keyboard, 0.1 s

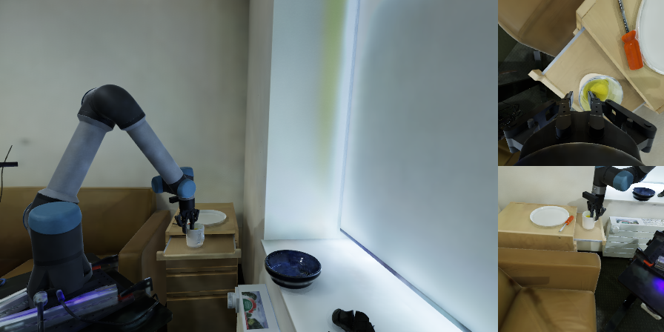R -291 463 1152, 2 100 3, 61 -4 79, 32. Camera 527, 0 13 99, 100 -1 0

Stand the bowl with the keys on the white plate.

> r4
